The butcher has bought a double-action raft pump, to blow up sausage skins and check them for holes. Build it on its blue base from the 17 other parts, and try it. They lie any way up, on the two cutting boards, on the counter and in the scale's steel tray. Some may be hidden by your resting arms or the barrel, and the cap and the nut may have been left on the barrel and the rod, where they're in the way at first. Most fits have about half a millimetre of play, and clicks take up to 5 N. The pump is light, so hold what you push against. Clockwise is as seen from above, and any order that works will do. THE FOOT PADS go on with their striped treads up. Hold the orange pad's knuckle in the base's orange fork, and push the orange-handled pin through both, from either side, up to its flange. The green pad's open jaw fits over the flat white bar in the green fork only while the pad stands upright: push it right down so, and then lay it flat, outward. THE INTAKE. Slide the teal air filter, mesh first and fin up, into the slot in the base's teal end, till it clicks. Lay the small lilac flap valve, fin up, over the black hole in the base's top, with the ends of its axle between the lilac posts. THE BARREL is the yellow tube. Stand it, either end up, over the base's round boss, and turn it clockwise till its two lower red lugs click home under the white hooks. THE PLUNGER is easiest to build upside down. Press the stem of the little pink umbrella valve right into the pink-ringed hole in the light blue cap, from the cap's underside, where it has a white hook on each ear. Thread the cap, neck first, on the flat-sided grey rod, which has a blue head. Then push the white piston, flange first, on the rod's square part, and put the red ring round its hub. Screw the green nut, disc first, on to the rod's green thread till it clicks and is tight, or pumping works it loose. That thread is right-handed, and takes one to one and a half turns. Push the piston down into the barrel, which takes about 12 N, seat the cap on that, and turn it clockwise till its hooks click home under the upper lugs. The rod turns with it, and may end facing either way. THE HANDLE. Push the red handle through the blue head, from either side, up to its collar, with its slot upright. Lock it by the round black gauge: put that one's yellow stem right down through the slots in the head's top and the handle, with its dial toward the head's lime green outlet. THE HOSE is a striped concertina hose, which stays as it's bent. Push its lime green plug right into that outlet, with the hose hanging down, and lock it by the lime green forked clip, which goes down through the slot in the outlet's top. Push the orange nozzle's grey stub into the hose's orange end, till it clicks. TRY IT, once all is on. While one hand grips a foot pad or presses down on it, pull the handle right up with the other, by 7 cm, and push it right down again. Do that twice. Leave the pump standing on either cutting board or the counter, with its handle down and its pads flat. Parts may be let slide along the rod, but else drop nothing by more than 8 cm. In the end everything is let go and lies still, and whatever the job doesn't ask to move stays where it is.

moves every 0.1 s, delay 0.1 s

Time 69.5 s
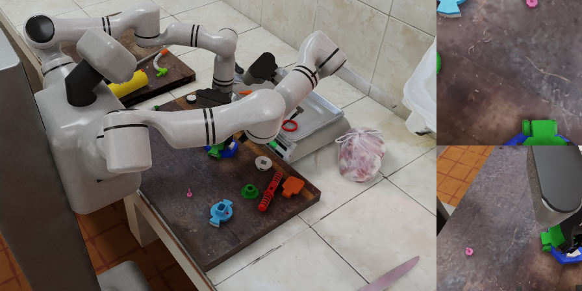C542 R520691481457586525551500586058e523631422 L501728509493599490410499544049e456639525

hold
hold
hold
R496497498506499497500 L500485501
R492493496512498494500 L499470501500501499490
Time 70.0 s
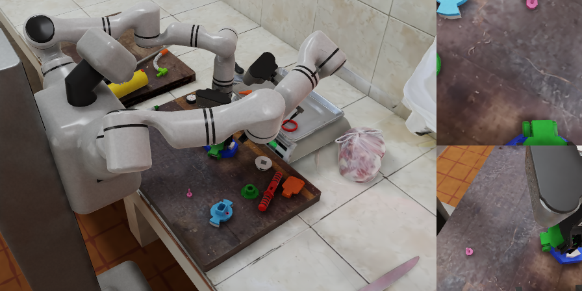C542 R520691482457586527550498586058e523631420 L501727509493599490410498544049e455638526

R495495493509498495500 L500475500e496488513
R495495493509499494500 L496476503498505493490
R492492495513498492500 L490472504497509488490
R488490492515498492500 L492479507498528489490
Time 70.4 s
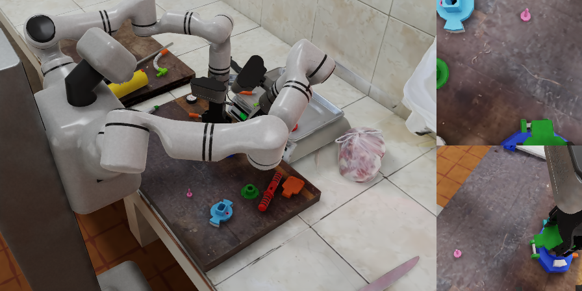C542 R517688481464585539546480586058e522634405 L500717509499599488412505548049e453634533

R487491492515499493500 L497493506501545492490
R478490497512501498500 L499499501502544494490
R470490501509503502500 L499500500502540494490
R472490503508502503500 L500500500501532496490
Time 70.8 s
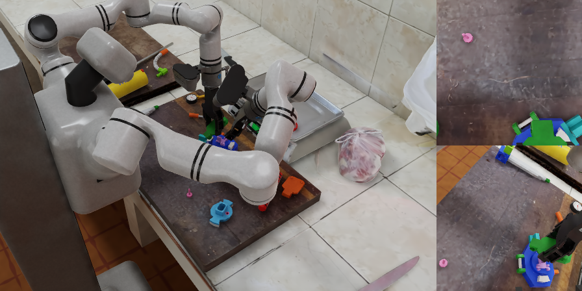C542 R509683480470578555544460580058e518638389 L498713510503599487456513589049e448633542

R473492506502502508500e498511498 L501500500501533496490
R470493511498504513500e504508511 L500500499501540495490
R475493512499501510500 L500500498501530496490e500506500
R479494516495500508500 L495490500500515493490e488505516
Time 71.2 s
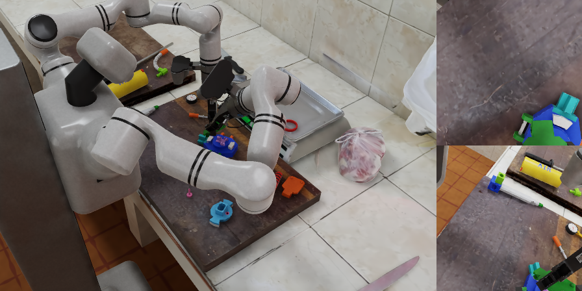C542 R498679483463572559553464577058e517641388 L499713511503599487507513599049e447633543

R480492524491502510500 L489483501498510490490
R483491522494500507500 L490484505498506492490
R492492524491498502500 L491484506499506491490
R498493530486497500500 L490479504498508489490
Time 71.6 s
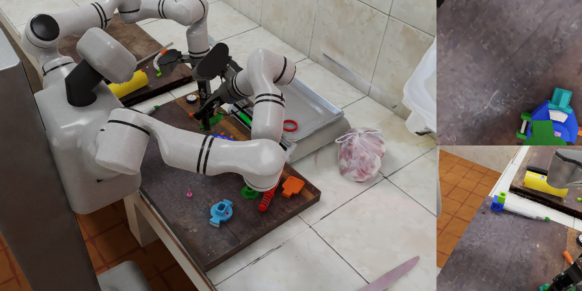C542 R492677491456574551557479579058e521637400 L496708511513598484523513597049e441634551

R499491527491497499500 L491484505499506491490
R500492525491497498500 L490483506500506491490
R504495525488496497500 L489480503500508489490
R501493523492496497500 L491485505500506491490
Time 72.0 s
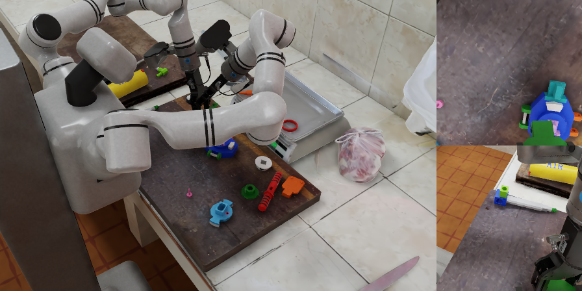C542 R493675501456582537554492584058e522628421 L492700512525595480535510593049e431633559

R499495516494498499500 L492487505500505492490
R501498512494498499500 L492485503500505492490
R501498511495498499500 L492487503500505493490
R499498509496499499500 L493490503500504494490
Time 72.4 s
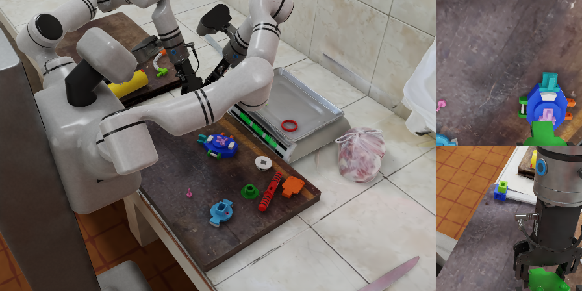C542 R494673508456586528551498586058e518622436 L489694513534591478543506590049e422633564

R499500505 L495492502500503495490
R498500501 L495493501500503496490
R500501499 L496494501500502497490
L496494501500502497490
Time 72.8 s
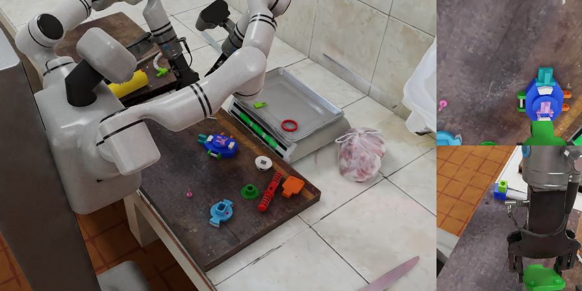C542 R494672510457586526551500586058e516620441 L487691514539589476547503588049e417633566

L496494500500503496490
L496494500500502496490
L498497500
hold
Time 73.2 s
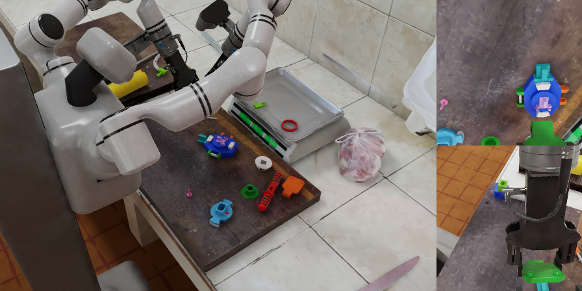C542 R494673509457587526551500586058e516620441 L486688515543587475550500587049e413633568

hold
hold
R496508503499499500500
R493514505
R492515506498499500500
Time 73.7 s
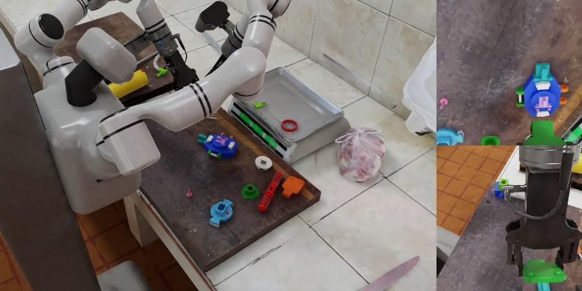C542 R493675510457587525550501586058e515621442 L486688515543587475550500587049e413633568

R495508503
R496507503
R496507503
R495508502
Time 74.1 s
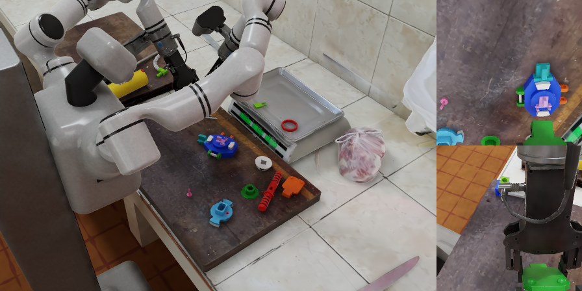C542 R491678512457587523550502587058e515623444 L486688515543587475550500587049e413633568

R496507502
R498505501
R498505501
R497505501
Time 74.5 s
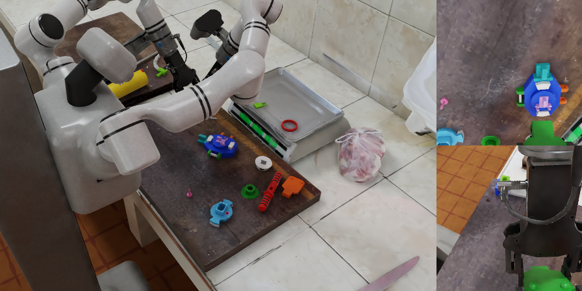C542 R490681512457587523550502587058e515624444 L486688515543587475550500587049e413633568

R496506502
R498504501
R499502500500500500477
R500501500500500500477
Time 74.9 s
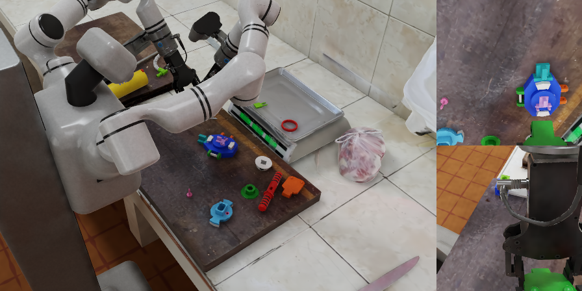C542 R489683513457587523550502587054e515625444 L486688515543587475550500587049e413633568

R500500500500500500486
R500500501500500500487
R500500501500500500487
R500500500500500500487
